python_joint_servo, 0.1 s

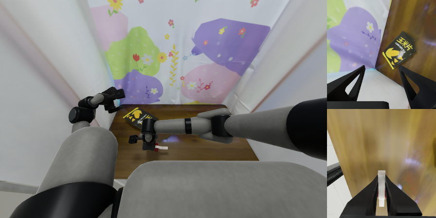R joints -37 -5 -84 -82 21 73 -16, 330 143 64, -1 10 -99, 100 -1 -1, 15. L joints 16 27 33 -129 -25 -1 -79, 526 316 264, 64 -37 -67, -77 -27 -58, 86. Torso joints 688. Base. Camera 67 61 678, 69 -1 -72, 0 -100 1
right.servo_j([-0.644, -0.082, -1.469, -1.434, 0.365, 1.272, -0.285])
right.gripper.move(0.015)
left.servo_j([0.274, 0.476, 0.582, -2.250, -0.435, -0.011, -1.376])
left.gripper.move(0.086)
torso.move(0.688)
base.move(0.000, 0.000, 0.000)

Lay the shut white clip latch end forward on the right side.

right.servo_j([-0.754, -0.003, -1.528, -1.475, 0.356, 1.166, -0.375])
right.gripper.move(0.011)
left.gripper.move(0.088)
